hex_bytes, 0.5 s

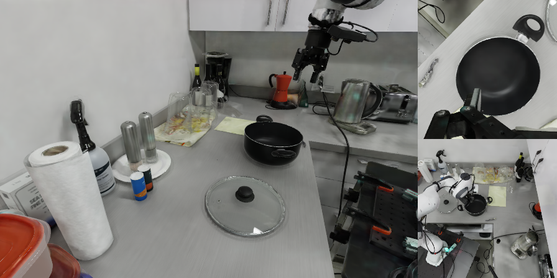R 332 159 713, -12 99 -4, -88 -12 -46, 88. Camera 491, 0 47 88, 100 -1 0

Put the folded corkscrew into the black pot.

4AE1E0D5E8C87D0C3F000
